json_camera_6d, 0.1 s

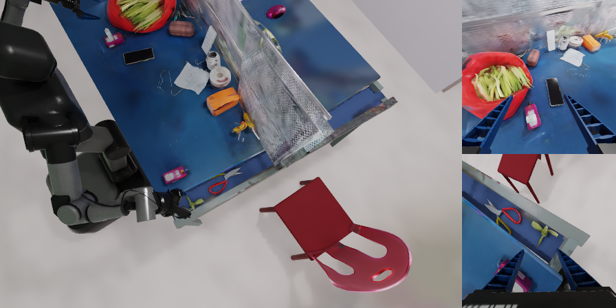R -232 223 1172, 31 16 94, -43 90 -1, 69. L -653 -706 1225, 79 2 61, 18 95 -27, 101. Camera 1320, 0 -28 -96
{"right": {"position": [-0.232, 0.223, 1.172], "rotation": [0.852, 0.395, -0.344, -0.426, 0.905, -0.013], "gripper": 0.069}, "left": {"position": [-0.653, -0.706, 1.225], "rotation": [0.586, -0.323, -0.743, 0.182, 0.946, -0.268], "gripper": 0.101}}

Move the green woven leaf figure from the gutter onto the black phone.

{"right": {"position": [-0.227, 0.241, 1.189], "rotation": [0.815, 0.495, -0.302, -0.525, 0.851, -0.023], "gripper": 0.048}, "left": {"position": [-0.653, -0.706, 1.225], "rotation": [0.586, -0.323, -0.743, 0.182, 0.946, -0.268], "gripper": 0.101}}
